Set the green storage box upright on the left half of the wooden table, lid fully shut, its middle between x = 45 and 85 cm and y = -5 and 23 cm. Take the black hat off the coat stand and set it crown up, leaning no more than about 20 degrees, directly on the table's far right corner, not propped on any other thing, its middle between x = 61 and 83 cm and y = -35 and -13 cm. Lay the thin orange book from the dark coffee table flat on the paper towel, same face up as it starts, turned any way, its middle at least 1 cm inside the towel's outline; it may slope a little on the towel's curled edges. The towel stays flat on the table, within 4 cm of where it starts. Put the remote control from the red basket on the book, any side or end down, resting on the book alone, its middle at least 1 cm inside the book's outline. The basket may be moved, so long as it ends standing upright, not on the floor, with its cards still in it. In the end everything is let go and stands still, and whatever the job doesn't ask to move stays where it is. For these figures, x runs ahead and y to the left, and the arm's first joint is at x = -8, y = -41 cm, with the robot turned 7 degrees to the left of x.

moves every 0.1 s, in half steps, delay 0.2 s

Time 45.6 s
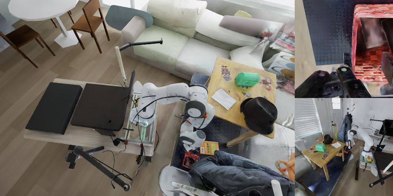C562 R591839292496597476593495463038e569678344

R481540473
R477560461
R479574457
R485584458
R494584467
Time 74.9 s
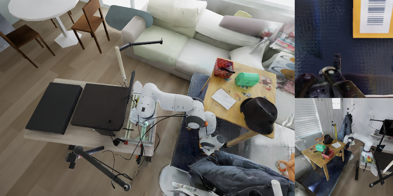C562 R636867291492598480599505488059e576715339

R573504467
R571500469
R566498470503498496500
R554496473
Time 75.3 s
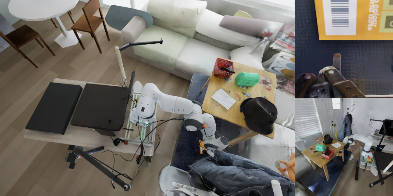C562 R645870290494598480599504488059e575724338

R546494472
R540492471501500496500
R538490473
R537488477
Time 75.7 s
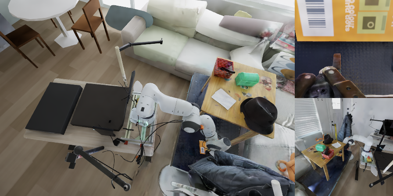C562 R651871289495598481599503489059e574730337

R537488477501498496500
R537488477
R529488478
R523486477
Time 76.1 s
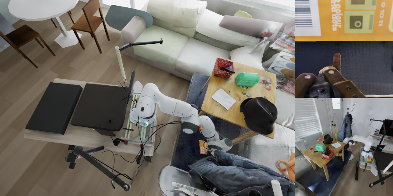C562 R655871288496598482599502489059e573734337

R517486478
R515484480
R513484481
R513482481
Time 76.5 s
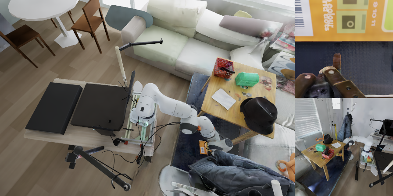C562 R656872288497598482599501489059e572737336

R510484483
R508490489
R503496494
hold
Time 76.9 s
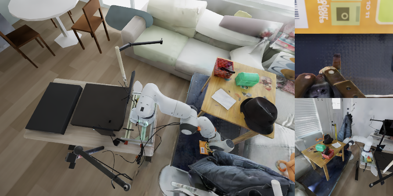C562 R658870286497598482599501490059e571737336

R497504504
R497502504
R500500502
hold
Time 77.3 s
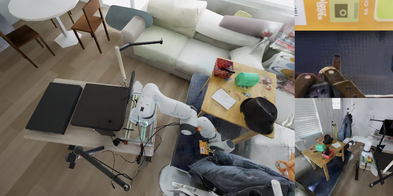C562 R658870285497598482599501490059e571737335

hold
R500510500
R498522500498502500500
R494532499
R492538499
R494530497
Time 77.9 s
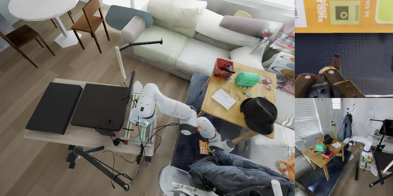C562 R658871286497598482599501490059e571739335

R493522495
R493514495
R493510495
R493508495
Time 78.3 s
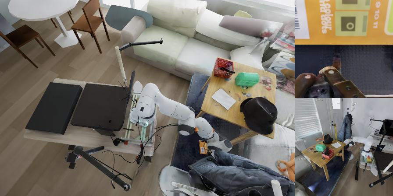C562 R656876287497598482599501490059e569743336

R493506495
R493506495
R493506495
R493506495
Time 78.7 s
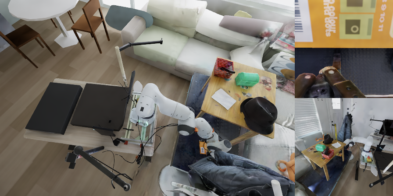C562 R655877287497598482599501490059e569744336

R490508497
R490508497
R488510496
R488510498
R486512498
R484512498
R484512498
R484512500
R484512500
R484512500
R484512500
R484512500
R484512500
R484512500
R484512500
R484512500
R484512500
R484512500
R484512500
R482508500
R482504500
R481502504
R481500506498504500500
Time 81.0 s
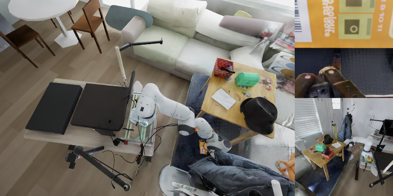C562 R656877287498598482600501490059e569744336

R483500510500504500500
R484502512504506501500
R486502516506506501500
R487502519508506501500
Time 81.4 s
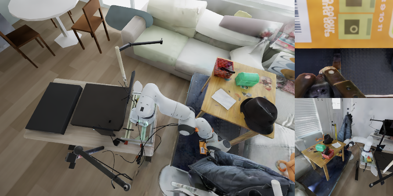C562 R656877287499598482600499490059e569743336

R487502522508506501500
R487502524510506501500
R484502526510508501500
R482502528512508502500
